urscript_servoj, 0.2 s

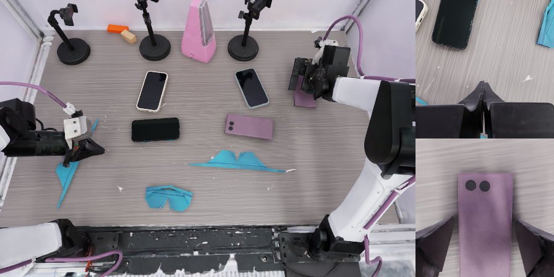R joints -5 119 69 5 2 1, 499 -350 19, 71 -8 -70, -12 -99 0, 85. L joints 19 83 46 -56 54 93, 237 266 90, 23 -77 -59, -96 -29 2, 0. Camera 15 -13 709, 38 -1 -92, 0 -100 1
servoj([-0.0920, 2.0692, 1.2033, 0.0941, 0.0353, 0.0189]) # right
rq_move(3) # right
servoj([0.3286, 1.4567, 0.7987, -0.9803, 0.9447, 1.6294]) # left
rq_move(255) # left

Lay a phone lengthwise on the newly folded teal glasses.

servoj([-0.0915, 2.0786, 1.2121, 0.0695, 0.0353, 0.0225]) # right
rq_move(79) # right
